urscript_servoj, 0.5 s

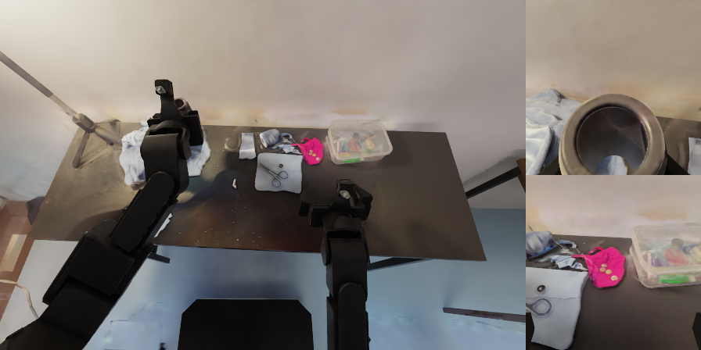R joints 1 6 -3 -112 -5 0 42, 448 -240 135, 94 -2 -35, -1 -100 3, 99. L joints 37 -4 -36 85 5 39 -62, 598 100 193, 85 8 -53, 9 -100 0, 45. Camera 229 -97 659, 43 2 -90, 1 -100 -2
servoj([0.0253, 0.1035, -0.0464, -1.9574, -0.0787, -0.0004, 0.7263]) # right
rq_move(2) # right
servoj([0.6442, -0.0759, -0.6202, 1.4914, 0.0919, 0.6816, -1.0806]) # left
rq_move(140) # left

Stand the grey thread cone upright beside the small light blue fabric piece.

servoj([0.0239, 0.1078, -0.0502, -1.9584, -0.0841, 0.0015, 0.7279]) # right
servoj([0.5150, -0.2136, -0.5987, 1.7234, 0.0943, 0.6869, -1.1576]) # left
rq_move(155) # left
